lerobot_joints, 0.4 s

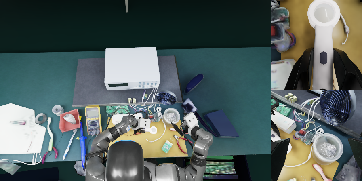R joints -5 -42 -43 -27 14 58 72, 252 -257 220, 70 48 -53, 56 -83 -2, 82. L joints -59 16 -55 11 -1 47 -55, 241 -83 68, -12 -56 -82, -99 15 4, 26. Camera 22 -18 1067, 43 -2 -90, -4 -100 0
{"right_j1.pos": -4.8, "right_j2.pos": -41.6, "right_j3.pos": -43.0, "right_j4.pos": -27.1, "right_j5.pos": 13.6, "right_j6.pos": 58.2, "right_j7.pos": 72.1, "right_grip.pos": 100, "left_j1.pos": -59.0, "left_j2.pos": 15.7, "left_j3.pos": -54.9, "left_j4.pos": 11.2, "left_j5.pos": -1.0, "left_j6.pos": 46.7, "left_j7.pos": -55.4, "left_grip.pos": 32}

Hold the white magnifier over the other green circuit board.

{"right_j1.pos": -4.8, "right_j2.pos": -41.6, "right_j3.pos": -43.0, "right_j4.pos": -27.1, "right_j5.pos": 13.6, "right_j6.pos": 58.2, "right_j7.pos": 72.1, "right_grip.pos": 100, "left_j1.pos": -57.5, "left_j2.pos": 6.8, "left_j3.pos": -59.4, "left_j4.pos": 8.5, "left_j5.pos": 1.0, "left_j6.pos": 53.0, "left_j7.pos": -50.8, "left_grip.pos": 0}
